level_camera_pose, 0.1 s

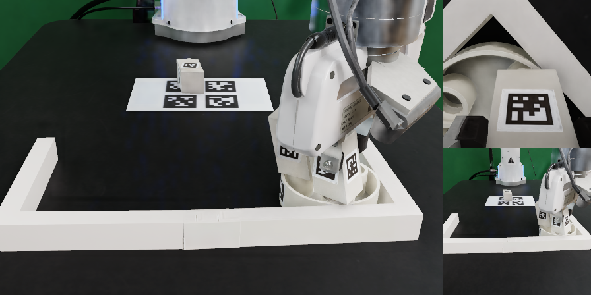R 118 232 438, -1 100 0, -61 -1 -79, 34. Camera 312, 1 47 88, 100 -2 0
R530558360499600500439499421034

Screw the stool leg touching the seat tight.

R529558360499600500439500421048
